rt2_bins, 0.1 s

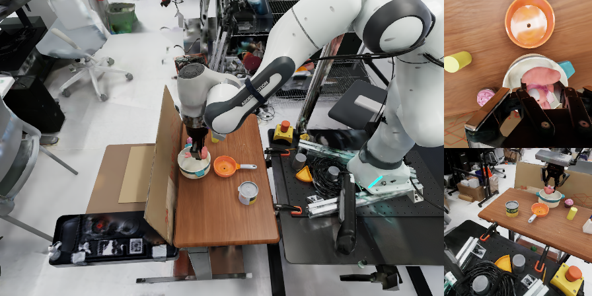R 634 -3 101, 0 1 -100, 11 99 1, 44. Camera 527 554 824, 3 -63 -78, -100 -5 0

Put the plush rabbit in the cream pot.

0 128 128 128 128 128 128 243
